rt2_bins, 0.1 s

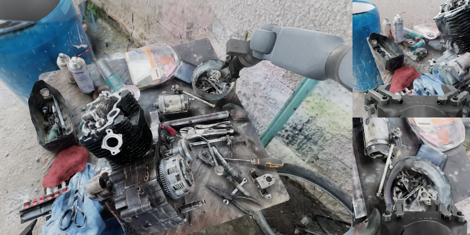R 707 -231 123, 37 20 -91, 91 -27 32, 53. L 297 447 235, 74 -33 -59, -40 -92 2, 103. Camera 124 76 901, 48 -10 -87, -20 -98 0

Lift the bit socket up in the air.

0 113 139 130 126 133 151 145 128 128 128 128 128 128 0
